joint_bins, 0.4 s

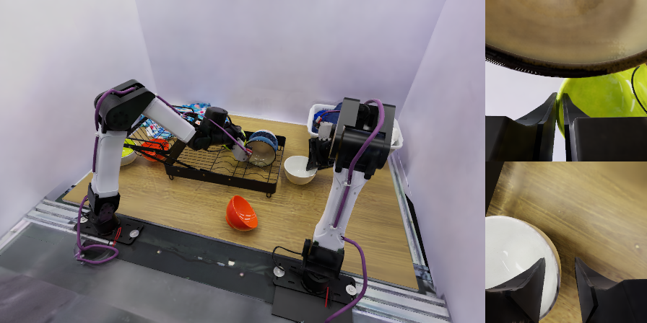R joints -6 104 65 -21 -29 -25, 404 -269 47, 47 46 -75, 50 -84 -19, 35. L joints -35 114 60 31 -4 100, 474 29 107, 79 -47 -39, -22 37 -90, 8. Camera -330 -207 652, 74 20 -65, 27 -96 0

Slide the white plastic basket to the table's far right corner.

128 128 128 128 128 128 94 127 128 126 132 127 130 0
